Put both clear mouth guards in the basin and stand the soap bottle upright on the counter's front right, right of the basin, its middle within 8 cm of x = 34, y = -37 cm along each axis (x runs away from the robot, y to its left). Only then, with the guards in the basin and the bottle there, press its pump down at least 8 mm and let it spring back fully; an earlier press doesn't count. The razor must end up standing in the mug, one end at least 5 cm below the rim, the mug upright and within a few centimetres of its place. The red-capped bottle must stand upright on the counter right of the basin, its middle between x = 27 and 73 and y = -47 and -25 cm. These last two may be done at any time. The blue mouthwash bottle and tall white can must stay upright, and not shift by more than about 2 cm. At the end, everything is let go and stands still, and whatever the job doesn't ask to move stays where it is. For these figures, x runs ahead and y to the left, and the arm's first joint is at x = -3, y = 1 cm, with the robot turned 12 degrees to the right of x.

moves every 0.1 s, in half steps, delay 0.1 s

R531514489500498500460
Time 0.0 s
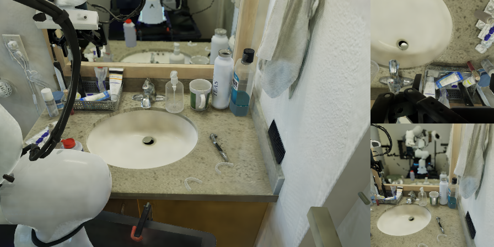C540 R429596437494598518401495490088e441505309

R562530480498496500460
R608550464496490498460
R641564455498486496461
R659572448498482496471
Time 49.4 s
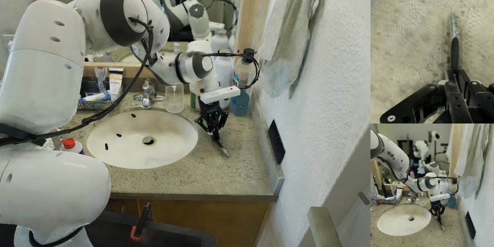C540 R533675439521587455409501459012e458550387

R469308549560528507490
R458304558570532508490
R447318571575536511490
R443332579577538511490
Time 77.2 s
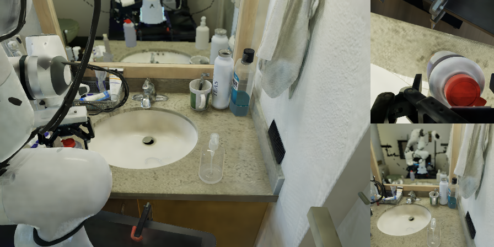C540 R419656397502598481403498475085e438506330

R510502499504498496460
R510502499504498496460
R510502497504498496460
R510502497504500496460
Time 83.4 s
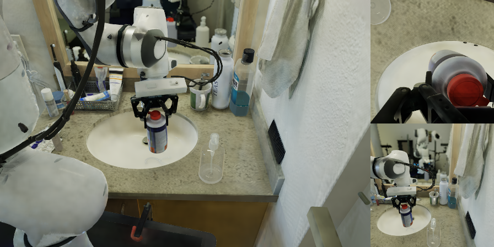C540 R488645421501599486403498476063e452509341

R691514568492494495490
R685524567492496495490
R677530566492496497490
R642538555494498497490
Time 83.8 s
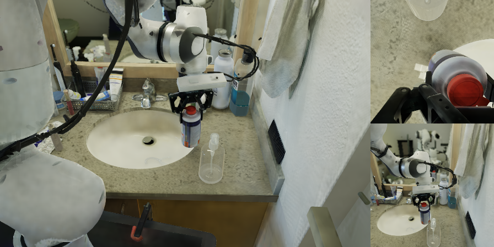C540 R512646428503599485403499475063e460515352

R608542546
R563540532
R532532521
R513520513
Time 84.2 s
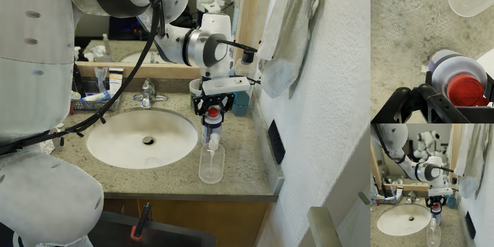C540 R528655434503599483403499475063e468524362

R507508509
R506504505
R504504502
R504504502
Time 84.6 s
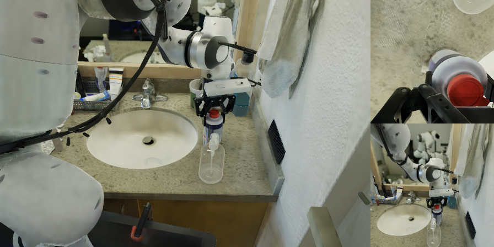C540 R528655435503599483403499475063e469525364

R504504502
R504504502
R504504500
R502504500
R502504500
R502504500
R502504498
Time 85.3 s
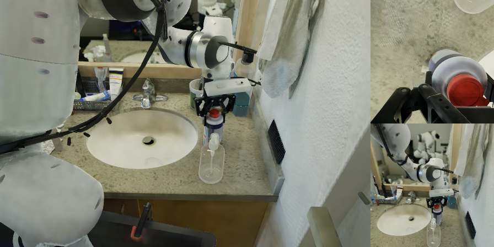C540 R529655435503598483403499474063e469526364

R502504498498500500525
R500502498498500500525
R500502498498500500525
R500498498500500500518
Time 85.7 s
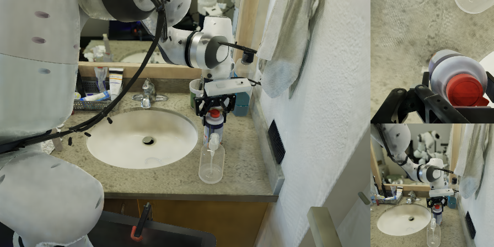C540 R529656435504598482403499474079e468526365

R498462498500500500509
R498426500
R486386497
R472356493
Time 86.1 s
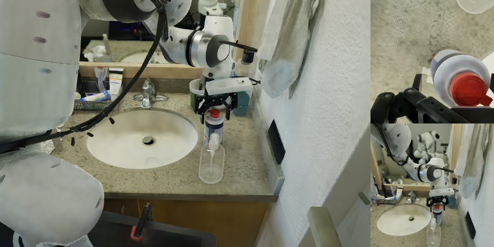C540 R530652437504598482403499475088e468525364

R457364490
R447386485
R456428480
R468462477
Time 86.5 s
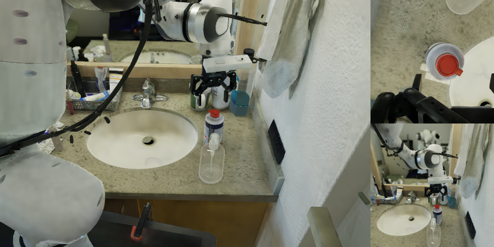C540 R525635439503599483404498473088e464520359

R480484474
R486490473
R488490475
R490486477
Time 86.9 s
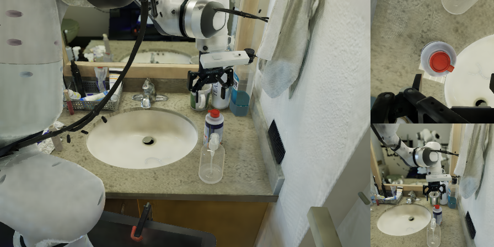C540 R524635438503598483404498473088e463519357

R492486479
R493486483
R497490490
R498496496
